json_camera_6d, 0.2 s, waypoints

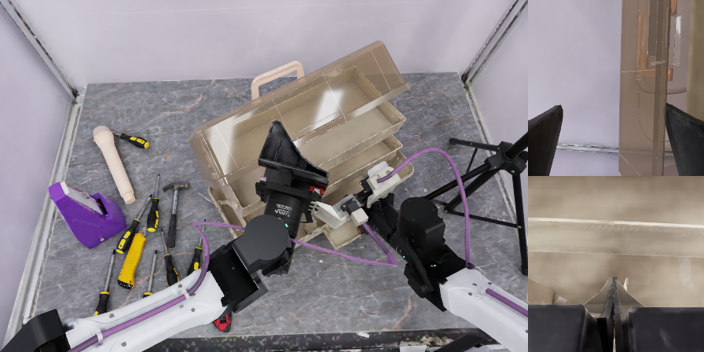R 180 46 783, -50 -56 66, 84 -49 22, 0. L 25 -51 593, 27 -90 35, 1 37 93, 88. Camera 842, -1 -45 -89
{"right": {"position": [0.180, 0.046, 0.783], "rotation": [-0.200, -0.662, -0.722, 0.842, -0.493, 0.219], "gripper": 0.000}, "left": {"position": [0.025, -0.051, 0.593], "rotation": [0.962, 0.253, -0.107, 0.007, 0.366, 0.931], "gripper": 0.088}}

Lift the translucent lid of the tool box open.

{"right": {"position": [0.184, 0.063, 0.797], "rotation": [-0.231, -0.709, -0.666, 0.841, -0.490, 0.231], "gripper": 0.000}, "left": {"position": [0.018, -0.068, 0.613], "rotation": [0.965, 0.246, -0.090, -0.023, 0.423, 0.906], "gripper": 0.087}}
